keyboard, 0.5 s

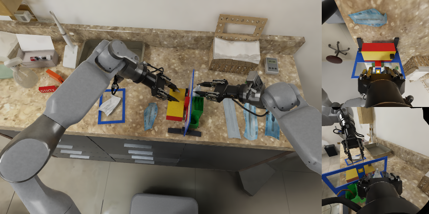R 150 687 414, -77 50 40, 46 0 89, 37. L 65 670 370, 75 65 -11, 14 1 99, 41. Camera 821, 0 90 43, 100 0 0

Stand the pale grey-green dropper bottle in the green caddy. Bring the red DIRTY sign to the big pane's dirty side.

R> d23 r15 s13 L> a40 f7 s15 i1 q7 l1
